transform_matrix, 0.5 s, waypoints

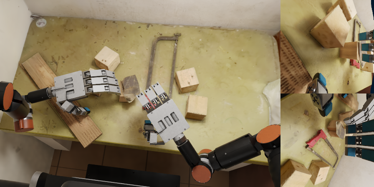R 371 -47 152, 37 15 -91, -91 -10 -39, 57, tips -102 -57 141, -112 -130 143, -84 -145 139, -58 -161 136. L 420 181 67, 13 -25 -96, 73 -62 27, 123, tips -103 43 146, -147 190 136, -116 205 135, -81 210 137. Camera 62 -55 1167, 35 4 -93, 12 -99 0
right matrix: 0.155 -0.914 0.374 0.371 -0.983 -0.103 0.155 -0.047 -0.103 -0.392 -0.914 0.152; gripper: 0.057; thumb: -0.102 -0.057 0.141; index: -0.112 -0.130 0.143; middle: -0.084 -0.145 0.139; ring: -0.058 -0.161 0.136
left matrix: 0.666 0.734 0.135 0.420 0.739 -0.624 -0.255 0.181 -0.103 0.269 -0.958 0.067; gripper: 0.123; thumb: -0.103 0.043 0.146; index: -0.147 0.190 0.136; middle: -0.116 0.205 0.135; ring: -0.081 0.210 0.137

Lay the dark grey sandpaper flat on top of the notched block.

right matrix: 0.156 -0.912 0.379 0.366 -0.982 -0.102 0.159 -0.053 -0.106 -0.397 -0.912 0.155; gripper: 0.060; thumb: -0.102 -0.059 0.140; index: -0.112 -0.129 0.142; middle: -0.084 -0.144 0.139; ring: -0.057 -0.161 0.136
left matrix: 0.668 0.731 0.141 0.420 0.736 -0.620 -0.272 0.183 -0.111 0.285 -0.952 0.074; gripper: 0.128; thumb: -0.103 0.041 0.146; ring: -0.083 0.214 0.135
